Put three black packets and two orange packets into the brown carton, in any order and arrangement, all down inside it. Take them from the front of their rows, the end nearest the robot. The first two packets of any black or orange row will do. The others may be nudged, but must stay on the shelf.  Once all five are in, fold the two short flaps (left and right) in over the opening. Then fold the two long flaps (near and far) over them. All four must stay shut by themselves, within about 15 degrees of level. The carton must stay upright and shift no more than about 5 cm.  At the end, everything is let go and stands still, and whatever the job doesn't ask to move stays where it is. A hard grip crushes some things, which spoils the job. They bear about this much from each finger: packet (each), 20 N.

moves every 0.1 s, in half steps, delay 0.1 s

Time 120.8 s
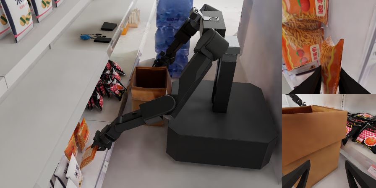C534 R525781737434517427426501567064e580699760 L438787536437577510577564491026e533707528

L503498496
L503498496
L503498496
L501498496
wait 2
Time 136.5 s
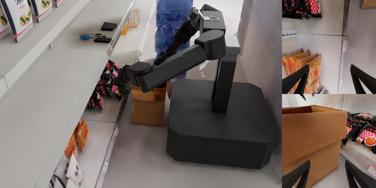C534 R525781737434517427426501567064e580699760 L464753612465592516592537490075e507671542

L458500439499498510500
L453508417499494508500
L464508426497490504500
L465506430497492506500
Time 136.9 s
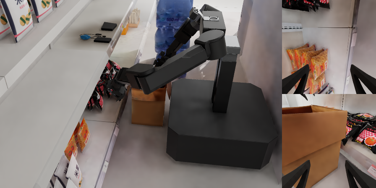C534 R525781737434517427426501567064e580699760 L456752603459590516590543491075e509670538

L461506434499498508500
L453506413495494509500
L466506422495490507500
L465502428497492506500e515502478
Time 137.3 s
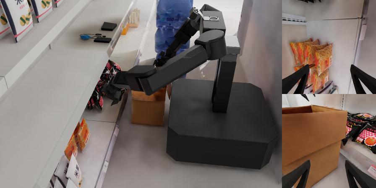C534 R525781737434517427426501567064e580699760 L448754592454587515588548492075e511669535

L459502431497496508500
L449504414499492510500
L471510427497492506500
L471518429497490504500
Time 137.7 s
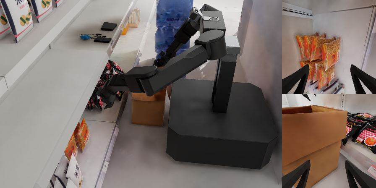C534 R525781737434517427426501567064e580699760 L441752585449584517584553492075e512669533

L464526436497496508500
L463528434495494507500
L467542444497494506500
L459552463497498510500
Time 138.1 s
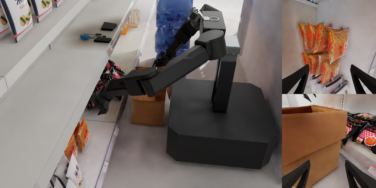C534 R525781737434517427426501567064e580699760 L433755575443581515581558494075e512671533

L477548477497498504500
L484554486496498502500
L479550491497498506500
L479558491495496505500
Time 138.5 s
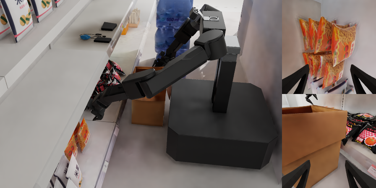C534 R525781737434517427426501567064e580699760 L425763572437576515577564495075e510676539

L495544495
L493532491
L489526489499500504500
L489532493e501530520
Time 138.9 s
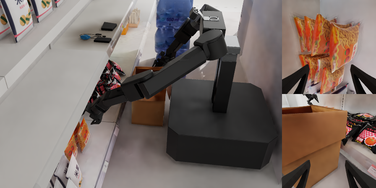C534 R525781737434517427426501567064e580699760 L422768572435575514575566496075e508681545

L502538498
L500528498500496500500
L493516495
L494516497
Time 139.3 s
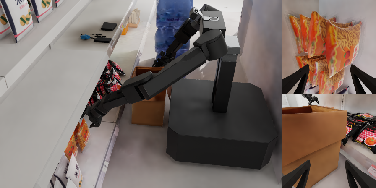C534 R525781737434517427426501567064e580699760 L422773572435575514575566495075e508685548

L496520499498500502500
L498522498
L502518498
L503510496
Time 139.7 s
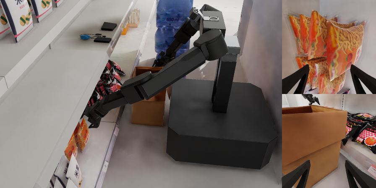C534 R525781737434517427426501567064e580699760 L420775573434574514574567496075e507687551

L503506496
L503506496
L503506496
L503506496
L504506498
L504506498
L504504498
hold
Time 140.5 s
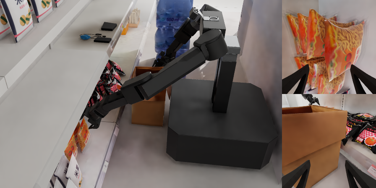C534 R525781737434517427426501567064e580699760 L420776573434574513574567495075e507688552

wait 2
L502514500
L502528502
L504528503
L505528511
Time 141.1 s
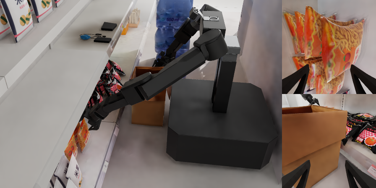C534 R525781737434517427426501567064e580699760 L421779572434574513574567495075e507690554

L499520510
L499522506
L502516504
L502514502
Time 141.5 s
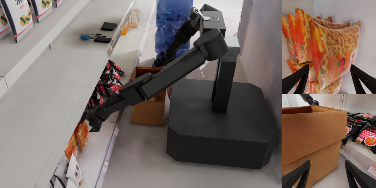C534 R525781737434517427426501567064e580699760 L421782573434574513574567495075e507692557

L498512502
L501516506
L503518510
L503518510
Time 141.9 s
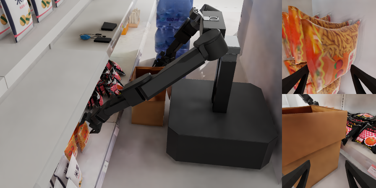C534 R525781737434517427426501567064e580699760 L421785573434574513574567495075e507694560

L501510504
L498504502
hold
hold
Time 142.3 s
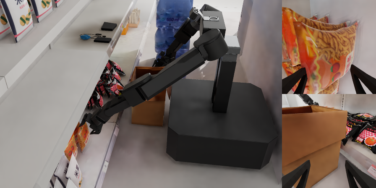C534 R525781737434517427426501567064e580699760 L421786573434574513574567495075e507696562

L501502508
L501502510
L501502508
L501502506
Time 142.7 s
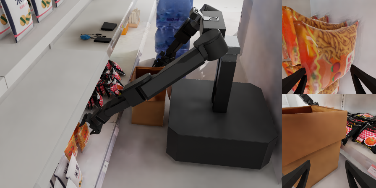C534 R525781737434517427426501567064e580699760 L421786573434574513574567495075e507696562

hold
hold
hold
L512500496500498500495
L524498497500498500495
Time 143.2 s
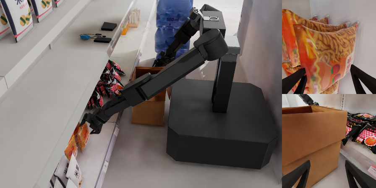C534 R525781737434517427426501567064e580699760 L421786573433574511574567495073e508696561

L537500505504502499495
L540500501504502498495
L541504503504500498495
L539502505504500498495
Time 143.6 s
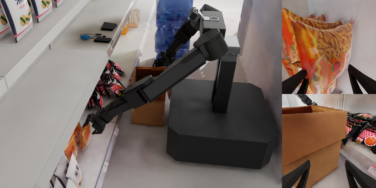C534 R525781737434517427426501567064e580699760 L426786573433573510573568494065e509695554

L539502505503500496495
L536500501503500496495
L532498498504500498495
L530498496504498498495
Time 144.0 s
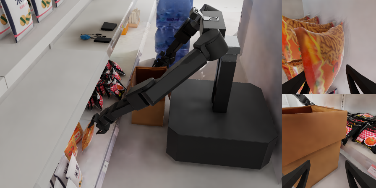C534 R525781737434517427426501567064e580699760 L433788574434575509574566493056e512694548

L524502495504498498495
L516504498504498498495
L510504497504498498495
L506504497504498498495
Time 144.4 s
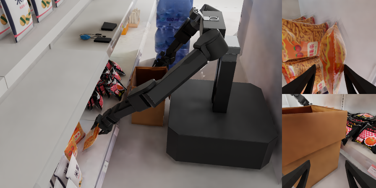C534 R525781737434517427426501567064e580699760 L436790573435576509575565493048e513695546

L501506496502498498495
L498506496502496498495
L494508497502496500495
L490508501502498500495
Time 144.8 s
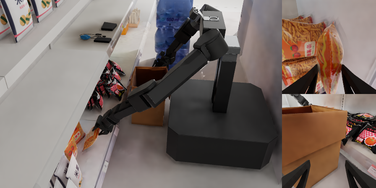C534 R525781737434517427426501567064e580699760 L436791573436576509576564494040e513696546

L492506503502498500495
L494504501502498500495
L498504500502498500495
L500504500502498500495
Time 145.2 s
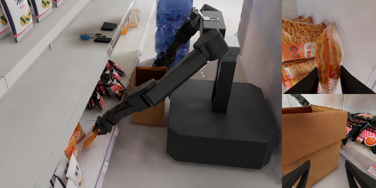C534 R525781737434517427426501567064e580699760 L435792573436576510576565494033e512696548

L502502502502498500495
L502502500502498500495
L504502501502498500495
L504504501502498500508
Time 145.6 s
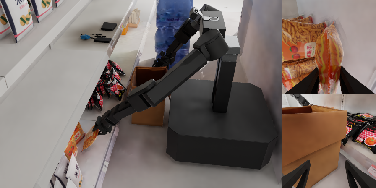C534 R525781737434517427426501567064e580699760 L435792573436576510576565494032e512696548

L504504501
L502502502
hold
hold
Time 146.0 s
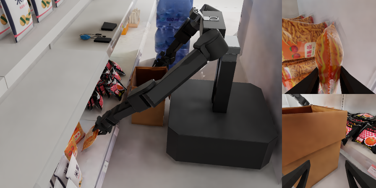C534 R525781737434517427426501567064e580699760 L435792573435576510576565495032e512697548

hold
L502500502
L504498499
L504494499
L501488496
L502484500
L502478498
L498472496
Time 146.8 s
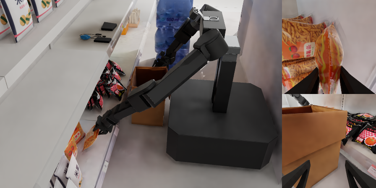C534 R525781737434517427426501567064e580699760 L436792574436576509576564495032e513696547

L495466495500502502506
L491460495
L485454494
L481458492
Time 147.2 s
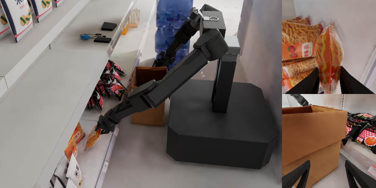C534 R525781737434517427426501567064e580699760 L439790574438578509578562494032e513695545

L481466492
L483472492
L483472492
L483474490
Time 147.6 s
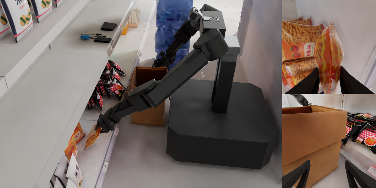C534 R525781737434517427426501567064e580699760 L438789574438578510578563494032e513694544

L485478490
L491488495
L498496500
hold
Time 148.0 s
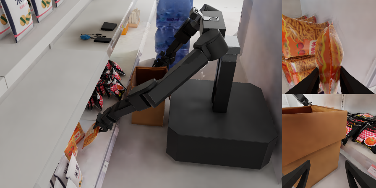C534 R525781737434517427426501567064e580699760 L436786573436576509576564495032e513692543

hold
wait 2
L504474499
L510452499
L523430521501500496500
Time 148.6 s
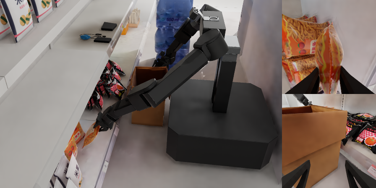C534 R525781737434517427426501567064e580699760 L437782572436577508576564494032e514689540

L538424544501502492500
L548418577505508491500
L553418584507508491500
L554422578505508491500
